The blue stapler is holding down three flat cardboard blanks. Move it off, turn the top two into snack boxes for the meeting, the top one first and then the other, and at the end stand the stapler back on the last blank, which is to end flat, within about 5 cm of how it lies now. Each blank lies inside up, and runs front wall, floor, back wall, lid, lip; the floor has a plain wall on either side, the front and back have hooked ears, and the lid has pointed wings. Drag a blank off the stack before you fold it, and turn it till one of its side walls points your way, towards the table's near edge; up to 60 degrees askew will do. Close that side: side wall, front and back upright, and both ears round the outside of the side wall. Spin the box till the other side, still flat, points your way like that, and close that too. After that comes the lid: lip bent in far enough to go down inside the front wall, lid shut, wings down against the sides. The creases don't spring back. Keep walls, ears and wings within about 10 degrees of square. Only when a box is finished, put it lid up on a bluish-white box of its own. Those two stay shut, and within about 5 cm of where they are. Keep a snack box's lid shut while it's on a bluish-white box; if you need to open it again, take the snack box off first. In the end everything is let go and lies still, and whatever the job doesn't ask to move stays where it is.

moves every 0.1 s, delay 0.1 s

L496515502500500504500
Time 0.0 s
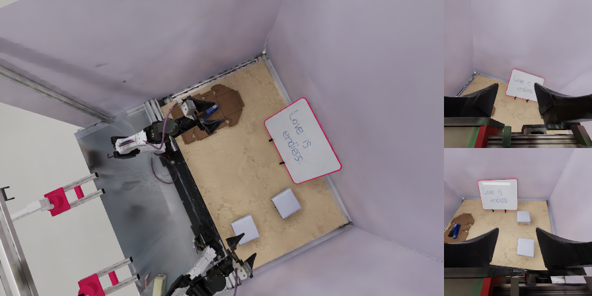C584 R530762173583521552552506415089 L497744308586490549542461418089

L492529504499500508500
L490536506499500510500
L486538507499499511493
L486539506500500512493
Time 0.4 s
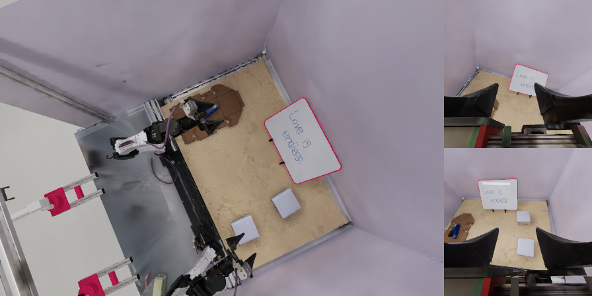C584 R530762173583521552552506415089 L495753309586498550546463419088

L486543505500501513495
L490533505501501511500
L490533505501501511500
L490535504501501512500
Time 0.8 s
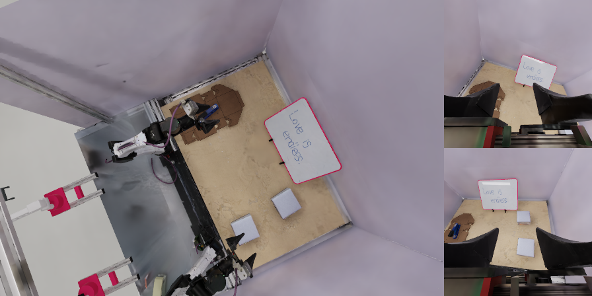C584 R530762173583521552552506415089 L491765311586509551550467420082

L487542506501501514500
L488534505501501511500
L488534505501501511494
L489535505501501512494
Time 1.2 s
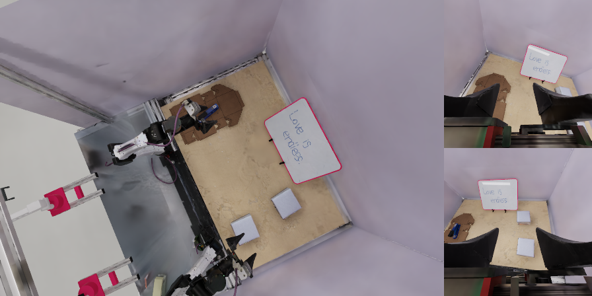C584 R530762173583521552552506415089 L488777312584520550554473420082

L487542506501501514500
L489534506501501511500
L489535506501501511500
L489534506501501511500
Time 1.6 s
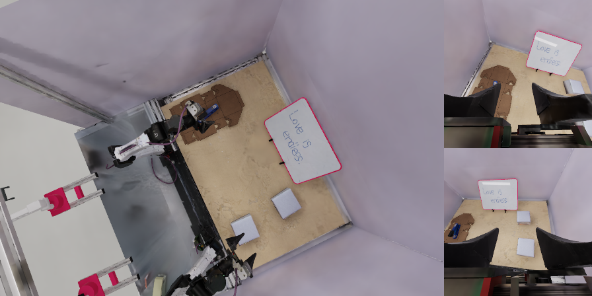C584 R530762173583521552552506415089 L485789314581531550557479421077

L487539507501501513500
L489532506501501510500
L489533506501501510494
L489534506502501510494
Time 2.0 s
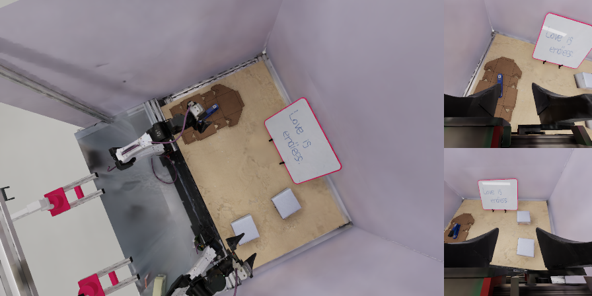C584 R530762173583521552552506415089 L481801315577541550559484421076

L488539508501501512500
L490531507501501510500
L490531509501501509500
L490533509501501509500
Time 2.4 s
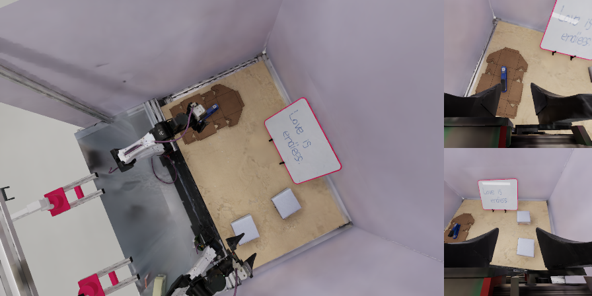C584 R530762173583521552552506415089 L478811316572549549561490421071

L489541510501501510500
L492529509501501507500
L494526510502502506494
L495525512502502505494
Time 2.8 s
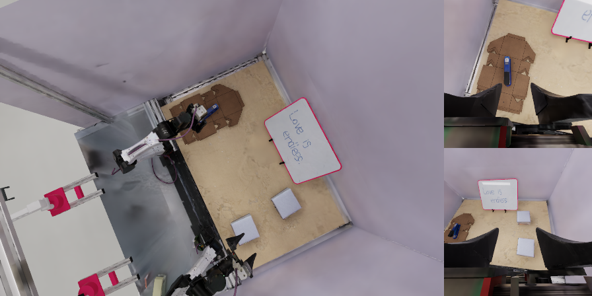C584 R530762173583521552552506415089 L474825318565560548562495422071

L493535514501502506495
L496527512501502505500
L497525514501502504500
L500521515502502502500
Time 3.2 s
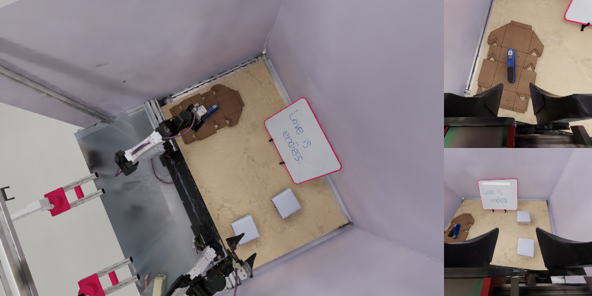C584 R530762173583521552552506415089 L470836320559566546562499422065

L499525516501502502500
L499520514
L501513513502503500500
L503509513502503499500
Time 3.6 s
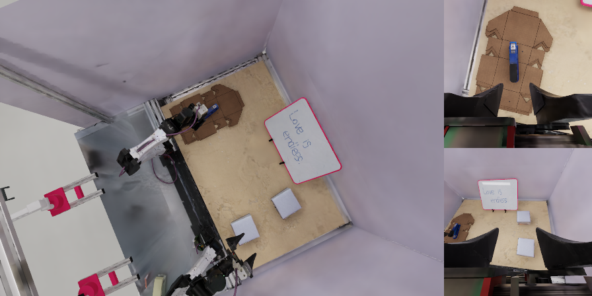C584 R530762173583521552552506415089 L468846323555570544562500422065

L503507512502502499500
L502508511
L502506509
L502505509501502498500
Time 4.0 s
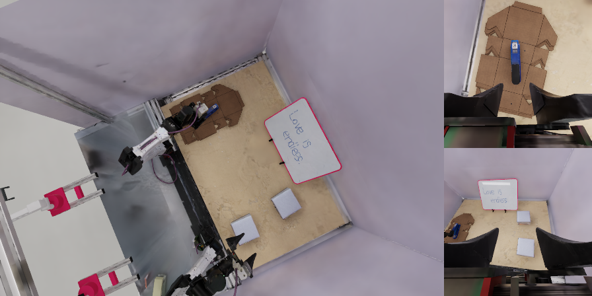C584 R530762173583521552552506415089 L467849325555571543562500421065

L502504509
L502505509501501499500
L502504507
L502502506
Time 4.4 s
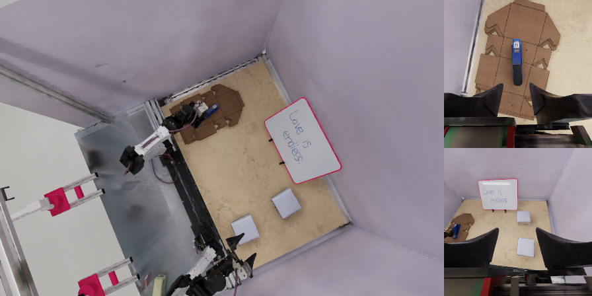C584 R530762173583521552552506415089 L467852326555572543562500421065

L502499505
L502498505
L502498505
L502498505
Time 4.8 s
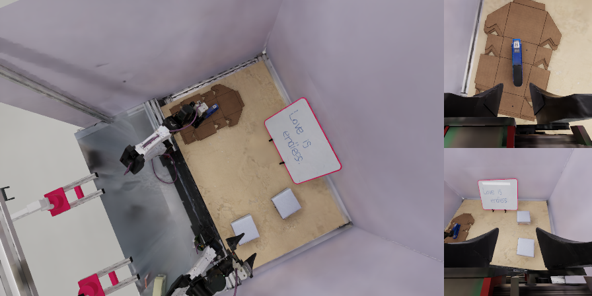C584 R530762173583521552552506415089 L467852326555572543562500421065

L502498504
L501499502
hold
hold
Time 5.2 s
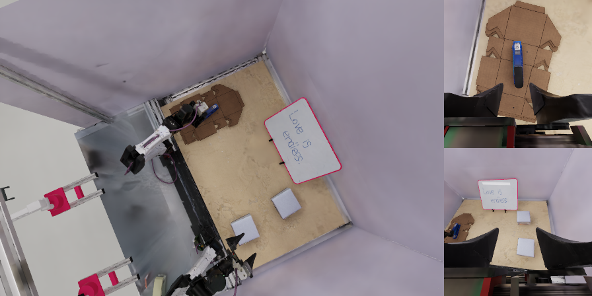C584 R530762173583521552552506415089 L468852327556571543561500421065

hold
hold
L507511504
L513520507500498500500
L514522508
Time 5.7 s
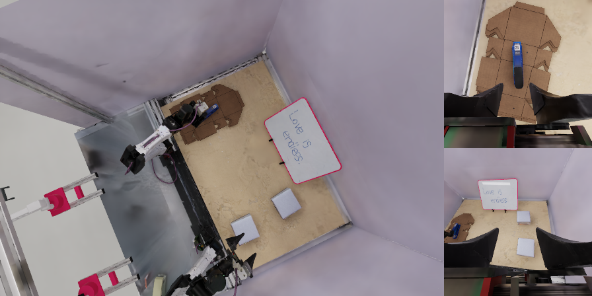C584 R530762173583521552552506415089 L468852328556570543561500421065

L515519508501497499500
L516511509502496497500
L516507510503496496500
L514509508502496498500
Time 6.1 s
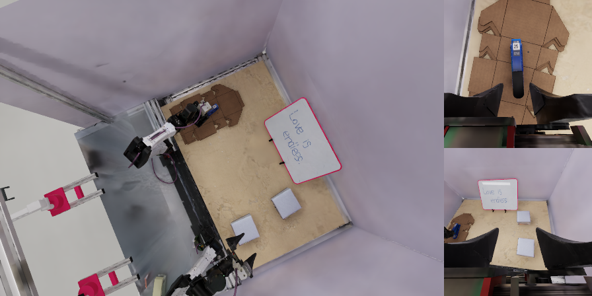C584 R530762173583521552552506415089 L471861330555573542561500421065

L510507506502496498500
L508505505502496498490
L505505503501496498490
L504506502501497498493
